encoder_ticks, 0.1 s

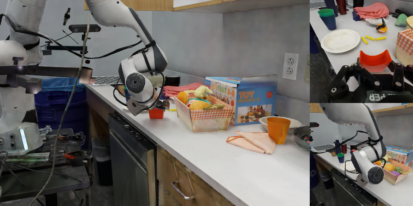R joints -32 22 20 -135 95 133 26, 557 48 49, 51 71 -49, 81 -58 -1, 73. Camera 90 -1118 372, 36 91 -23, 93 -37 0
1683,2296,2280,508,3130,3556,2345,73

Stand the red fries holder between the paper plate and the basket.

1682,2290,2280,502,3130,3555,2345,32
